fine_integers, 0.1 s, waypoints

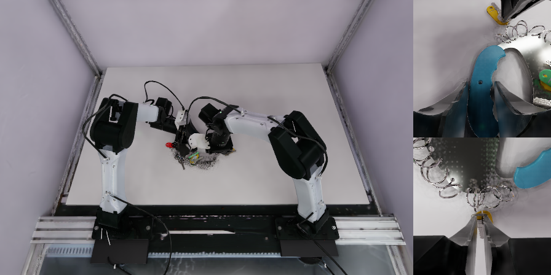R 289 -40 27, -2 18 -98, 98 20 2, 3. L 354 62 20, -20 -95 -22, -98 19 5, 28. Camera -115 -1 853, 49 3 -87, 0 -100 -3
28908,-4006,2748,-18925,-23301,-1955,335,35433,6229,1996,12377,-14382,9218,2802

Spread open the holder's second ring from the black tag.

28906,-4004,2745,-18928,-23306,-1955,0,36186,7481,1081,13018,-15056,9196,0
